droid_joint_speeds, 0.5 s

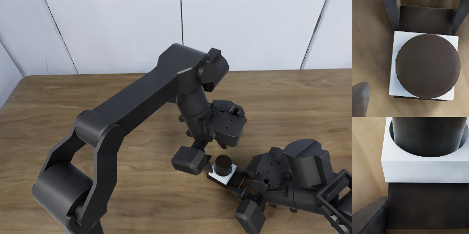R joints 37 56 24 -5 -17 -12, 209 -30 15, 44 69 -58, 84 -54 -1, 39. L joints -33 101 93 -80 22 85, 241 19 74, -17 -33 -93, -88 48 -1, 66. Camera -65 62 556, 66 8 -75, 5 -100 -6

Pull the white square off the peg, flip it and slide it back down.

[0.00, 0.00, 0.00, -0.01, 0.00, 0.00, 1.00, -0.06, 0.02, -0.23, 0.24, 0.00, 0.01, 0.20]
